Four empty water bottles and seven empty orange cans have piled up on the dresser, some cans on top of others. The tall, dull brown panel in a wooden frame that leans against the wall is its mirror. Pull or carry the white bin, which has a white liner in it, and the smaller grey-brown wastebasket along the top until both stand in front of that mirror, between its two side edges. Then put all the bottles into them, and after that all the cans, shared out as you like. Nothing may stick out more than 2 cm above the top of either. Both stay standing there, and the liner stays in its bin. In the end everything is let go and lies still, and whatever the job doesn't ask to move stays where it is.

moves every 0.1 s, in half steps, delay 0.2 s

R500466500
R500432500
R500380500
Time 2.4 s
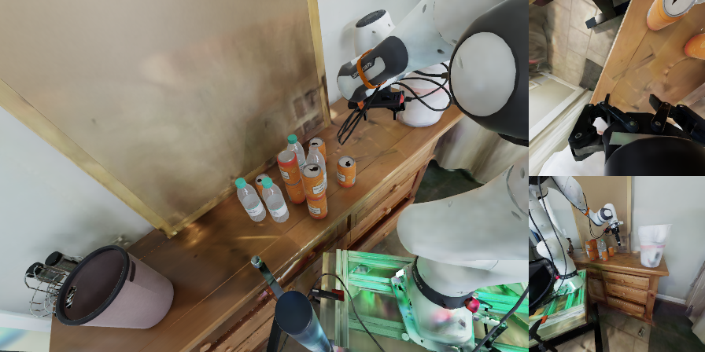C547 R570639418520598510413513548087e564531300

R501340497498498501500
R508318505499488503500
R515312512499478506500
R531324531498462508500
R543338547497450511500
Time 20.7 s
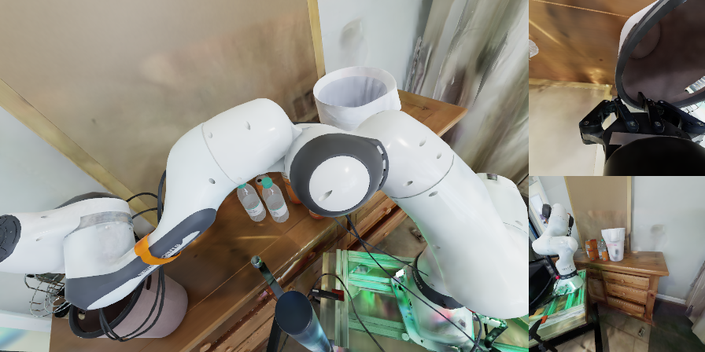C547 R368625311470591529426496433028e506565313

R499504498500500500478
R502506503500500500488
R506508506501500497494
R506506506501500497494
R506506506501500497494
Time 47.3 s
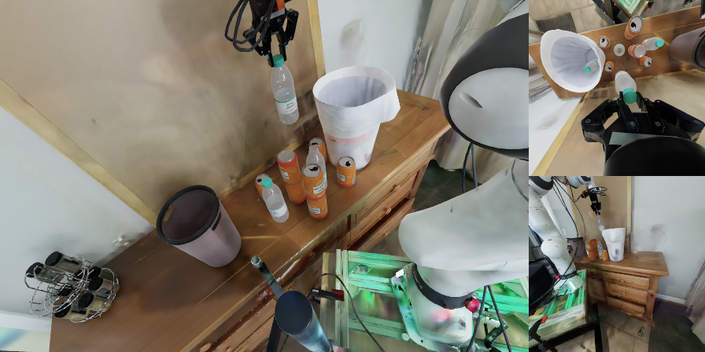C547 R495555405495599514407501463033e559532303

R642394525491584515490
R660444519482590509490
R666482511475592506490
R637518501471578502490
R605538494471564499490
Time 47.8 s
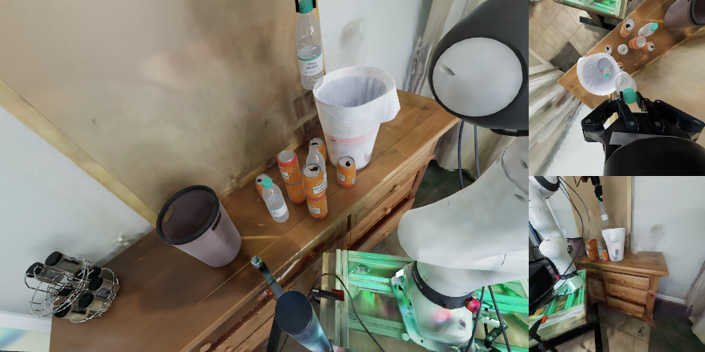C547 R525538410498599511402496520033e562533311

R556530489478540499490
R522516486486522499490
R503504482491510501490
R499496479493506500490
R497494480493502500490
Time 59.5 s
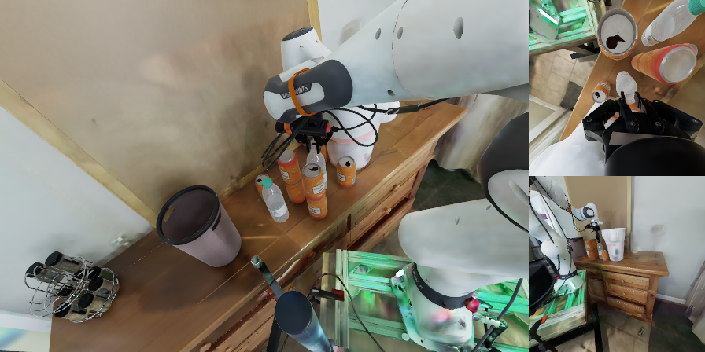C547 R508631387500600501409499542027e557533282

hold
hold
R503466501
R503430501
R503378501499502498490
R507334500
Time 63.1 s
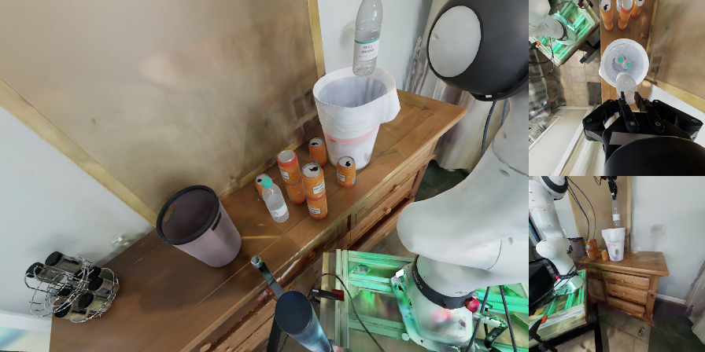C547 R555543422499600505439496579027e569535322

R504504502
R504506502
R501506502
R499506503
R498504501
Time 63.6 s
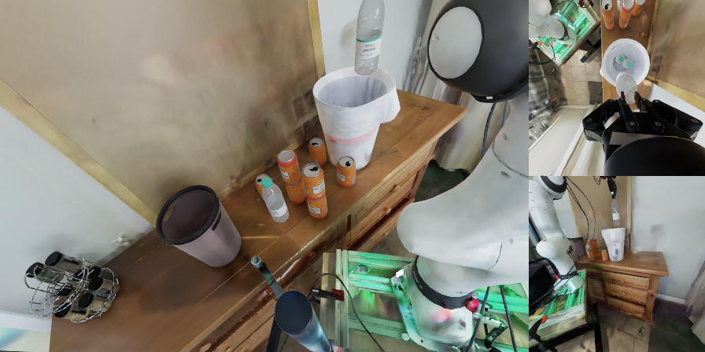C547 R556542422500600505440496580027e569535321

hold
hold
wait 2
R499540503497498499490
R500582504493498500490
R500636504493498500490
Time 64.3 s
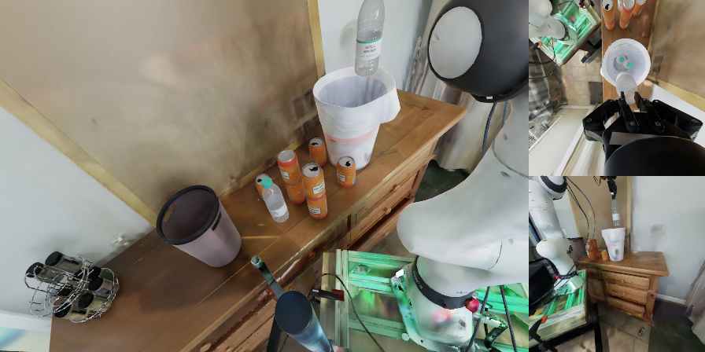C547 R556544422500600504440497580027e568535320

R501672497494498501490
R502686487
R501688476
R500682469
R499676468
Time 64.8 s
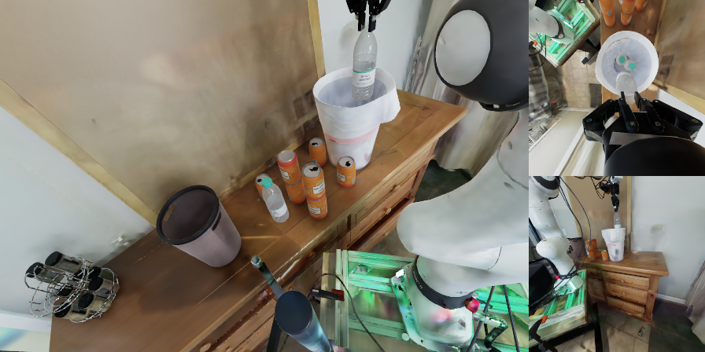C547 R555575426501600499439501579027e567533312

R498672471
R496670474
R495660480
R492650484
R488624488
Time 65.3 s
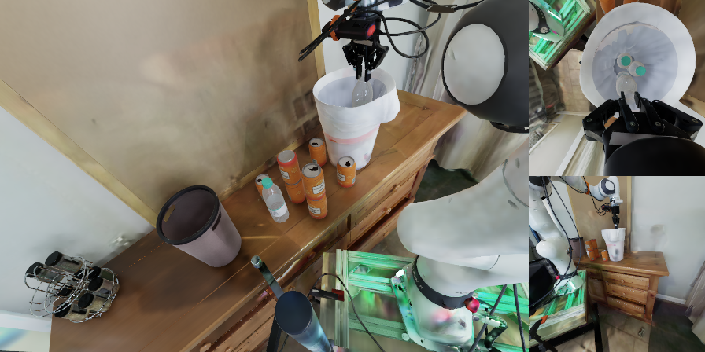C547 R554605423501600498440502580027e565532306

R487600494
R486578499
R485568507
R486546508
R487526510
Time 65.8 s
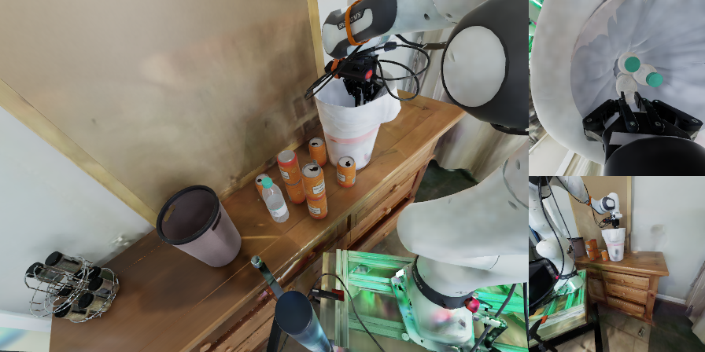C547 R554626422501600499439501579027e565532306

R489508509
R489500509
R489500509
R489500509
R491502508
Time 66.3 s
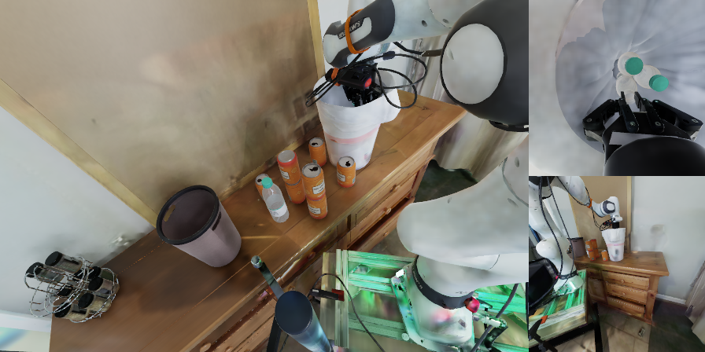C547 R554629422501600499439501579027e565532307

R494502506
R498500504
hold
hold
hold
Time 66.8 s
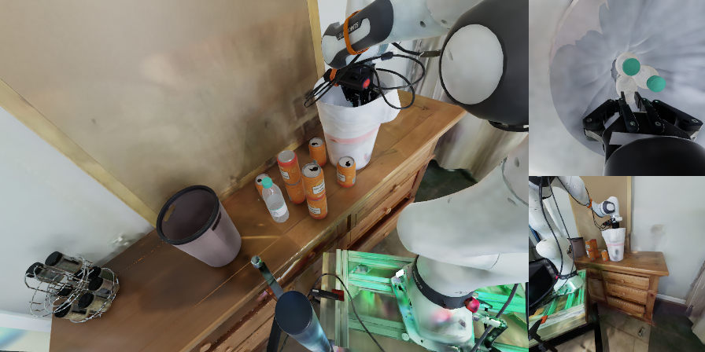C547 R553629422501600500439500579027e565532307

hold
hold
hold
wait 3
R498500501500500500516
R498500501500500500516
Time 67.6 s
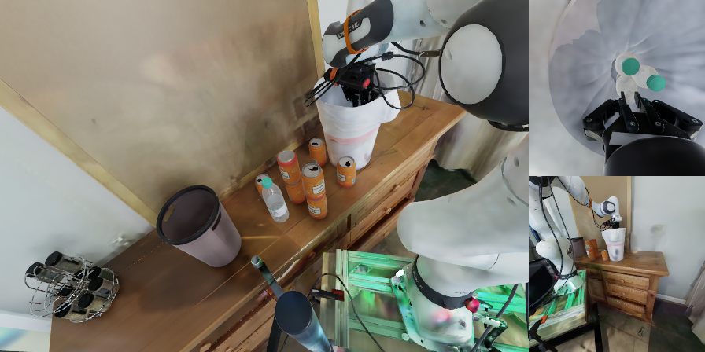C547 R552629423500600500439500579027e565532307

R500500500500500500516
R502500499499500498508
hold
R503496498
R503496498
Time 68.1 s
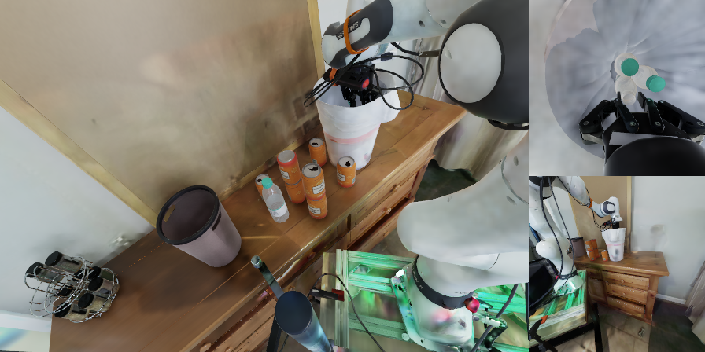C547 R552629423499600500439499579042e565532307

R503498498
R503498498
R504500495
R504500495
R504464495499494498500
R502430496499488498500
R494380490499476498500
R485344483502466499500
R461332467502458499500
R436336453501454502500
R404362435499450503500
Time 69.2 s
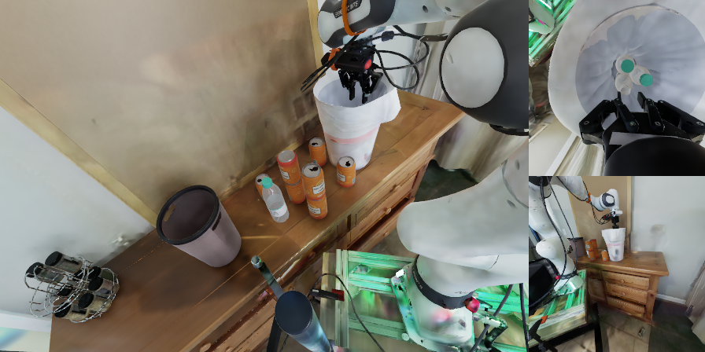C547 R550610422501600500431501572042e564532304

R383386424499448503500
R365420414498450504505
R356444408499452506505
R354466404499452506506
R357480400498454504500
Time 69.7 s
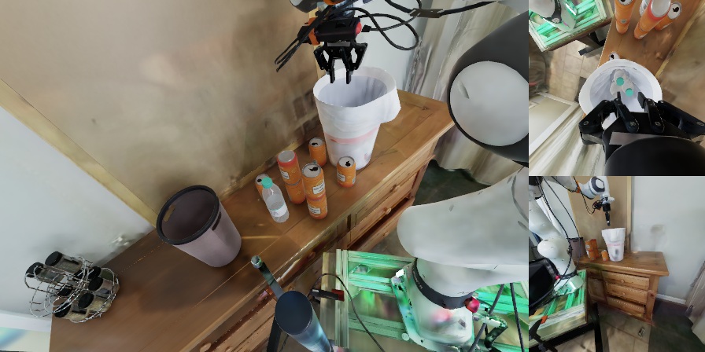C547 R529589410502600501414501550047e561531295

R361496396498454504500
R362506394498456504500
R367522391498456504500
R374534387498456504500
R380550386498456504506
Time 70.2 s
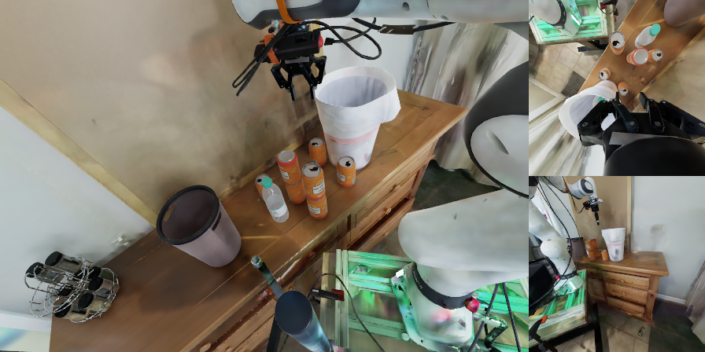C547 R501587391502600501403501526049e558532288

R384562388500458504506
R387574393501460506507
R391582396503460505500
R408604411503464505500
R423622425501470506500
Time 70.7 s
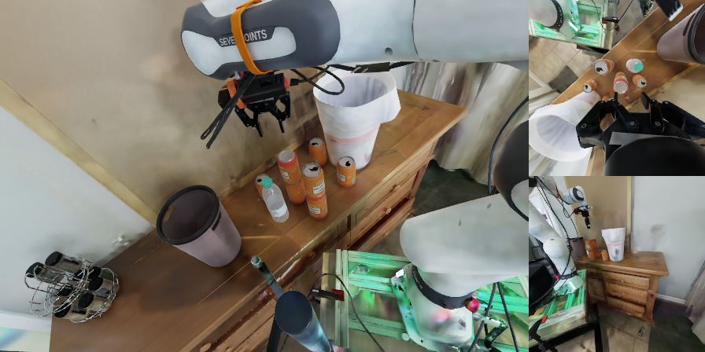C547 R475598368502600500400502500057e557533283

R453622454501478506500
R475614478499486506500
R490576495499492506500
R495544503497494507500
R495520503500494507500
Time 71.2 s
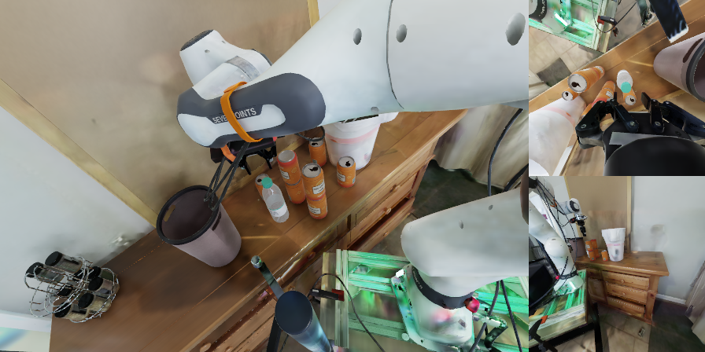C547 R467616359503600501401503490057e557533282

R495508503500494507500
R496506500500496507500
R496506500499496506500
R498506501
hold
